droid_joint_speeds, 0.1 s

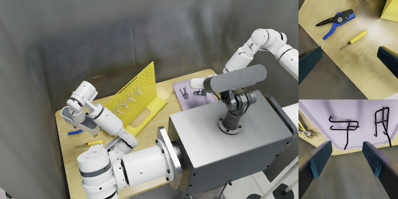R joints -2 94 114 85 48 -47 147, 530 -247 94, 53 -20 -82, 34 94 0, 51. L joints 40 108 59 103 -143 122 83, 401 423 169, 26 0 -96, -65 -74 -18, 94. Camera -319 348 1262, 58 -19 -79, -32 -95 0

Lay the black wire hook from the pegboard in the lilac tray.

[0.04, -0.08, 0.17, 0.08, 0.00, -0.13, -0.09, 0.46, 0.00, 0.00, 0.00, 0.00, 0.00, 0.00, 0.00, 0.00]
